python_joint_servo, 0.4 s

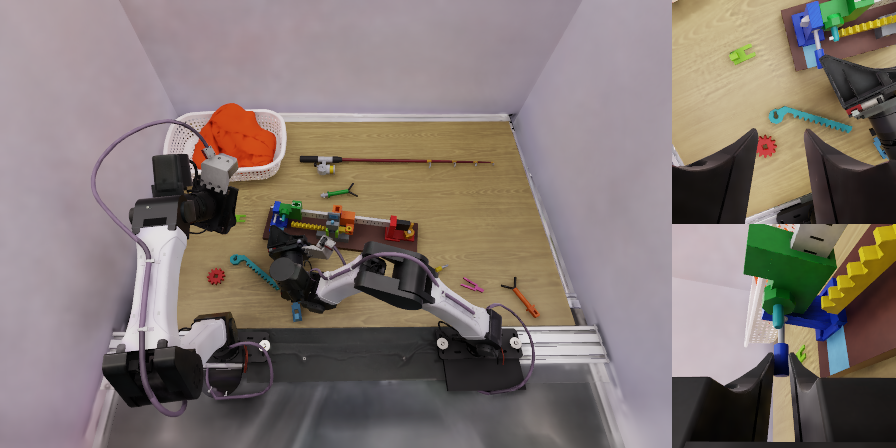R joints 75 140 78 53 69 81, 288 194 74, 99 9 -6, -3 -30 -95, 12. L joints 6 60 63 -57 19 23, 249 291 213, 60 -26 -76, -40 -92 0, 41. Camera -183 49 938, 49 -1 -87, -1 -100 1
right.servo_j([1.302, 2.438, 1.368, 0.919, 1.201, 1.412])
right.gripper.move(0.012)
left.servo_j([0.102, 1.042, 1.107, -0.989, 0.329, 0.398])
left.gripper.move(0.041)

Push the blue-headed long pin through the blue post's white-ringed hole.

right.servo_j([1.272, 2.387, 1.297, 0.919, 1.125, 1.432])
right.gripper.move(0.008)
left.gripper.move(0.042)
